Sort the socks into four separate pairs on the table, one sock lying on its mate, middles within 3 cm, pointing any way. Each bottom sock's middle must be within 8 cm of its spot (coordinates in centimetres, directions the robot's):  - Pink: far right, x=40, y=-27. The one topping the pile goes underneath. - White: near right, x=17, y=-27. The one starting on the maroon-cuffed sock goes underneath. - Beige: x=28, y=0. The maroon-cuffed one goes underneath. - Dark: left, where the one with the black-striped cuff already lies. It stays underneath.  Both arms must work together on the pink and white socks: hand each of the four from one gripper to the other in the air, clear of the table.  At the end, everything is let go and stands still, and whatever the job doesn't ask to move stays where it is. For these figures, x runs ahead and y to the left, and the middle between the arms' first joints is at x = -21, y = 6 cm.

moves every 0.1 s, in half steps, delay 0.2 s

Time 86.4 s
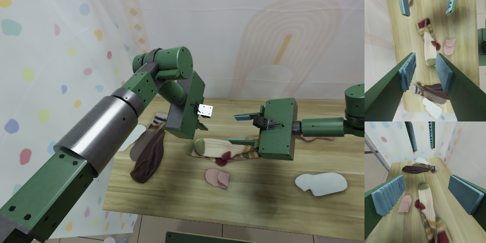C563 R517651313417549525529500596071e604555243 L497648318537593504475514404032e445550242

L500500500500500500506
hold
L500500500500500500506
hold
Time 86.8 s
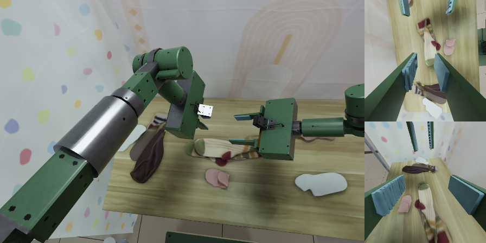C563 R517651313417549525529500596071e604555243 L497648318537593504475514404028e445550242

L500500500500500500506
hold
L500500500500500500506
hold
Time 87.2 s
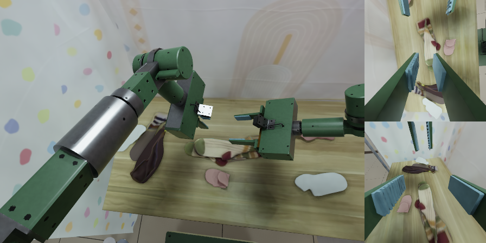C563 R517651313417549525529500596071e604555243 L497648318537593504475514404023e445550242

L500500500500500500506
hold
L500500500500500500506
hold
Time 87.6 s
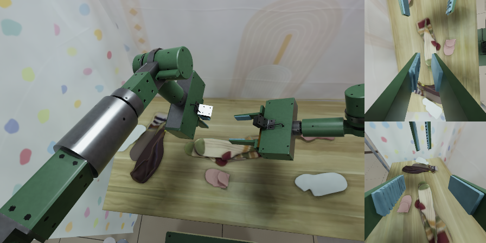C563 R517651313417549525529500596071e604555243 L497648318537593504475514404018e445550242

L500500500500500500506
hold
L500500500500500500506
hold
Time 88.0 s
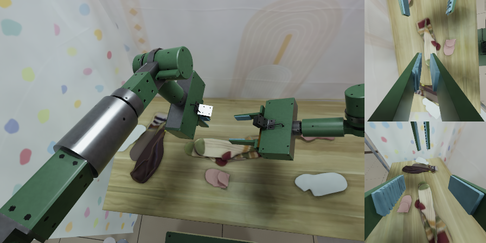C563 R517651313417549525529500596071e604555243 L497648318537593504475514404013e445550242

L500500500500500500506
hold
L500500500500500500506
hold
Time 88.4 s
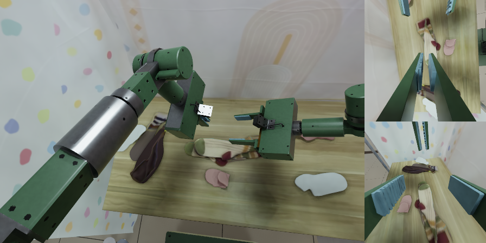C563 R517651313417549525529500596071e604555243 L497648318537593504475514404008e445550242

L500500500500500500506
hold
L500500500500500500506
hold
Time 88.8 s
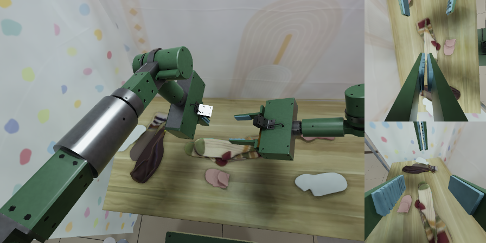C563 R517651313417549525529500596071e604555243 L497648318537593504475514404004e445550242

L500500500500500500506
hold
L500500500500500500506
hold
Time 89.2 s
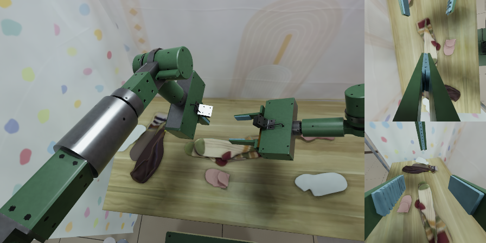C563 R517651313417549525529500596071e604555243 L497648318537593504475514404000e445550242

L500500500500500500540
L500500500500500500540
L500500500500500500540
L500500500500500500538
